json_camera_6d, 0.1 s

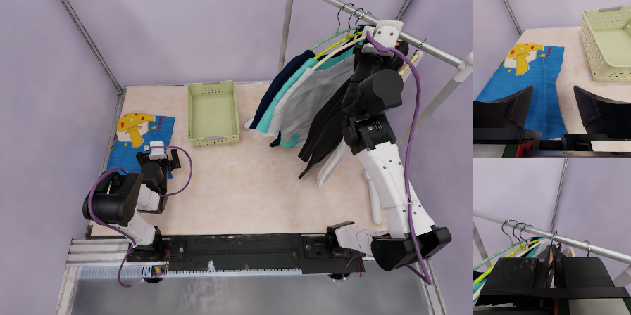R 339 -270 598, 40 -91 10, 85 33 -41, 6. L -294 -16 1015, -15 -78 61, 99 -10 12, 91. Camera 937, -3 -47 -88
{"right": {"position": [0.339, -0.270, 0.598], "rotation": [-0.344, -0.247, -0.906, 0.849, 0.330, -0.412], "gripper": 0.006}, "left": {"position": [-0.294, -0.016, 1.015], "rotation": [0.035, -0.617, -0.787, 0.988, -0.097, 0.120], "gripper": 0.091}}

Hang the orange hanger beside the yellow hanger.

{"right": {"position": [0.343, -0.269, 0.597], "rotation": [-0.323, -0.201, -0.925, 0.858, 0.351, -0.375], "gripper": 0.000}, "left": {"position": [-0.294, -0.016, 1.015], "rotation": [0.035, -0.616, -0.787, 0.988, -0.097, 0.120], "gripper": 0.091}}
